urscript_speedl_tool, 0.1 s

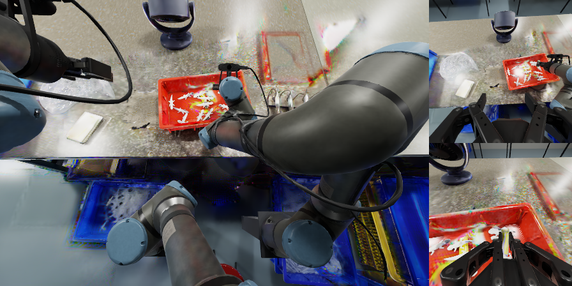R 57 679 570, 3 74 67, 100 0 -4, 17. L -297 325 303, 1 86 50, 100 1 -4, 88. Camera 753, 0 93 37, 100 0 0

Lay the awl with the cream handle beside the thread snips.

speedl(in_tool([0.035, -0.002, -0.047, -0.03, -0.08, 0.03]), a=5) # right
rq_move(254) # right
speedl(in_tool([0.000, 0.000, 0.000, 0.00, 0.00, 0.00]), a=5) # left
rq_move(0) # left
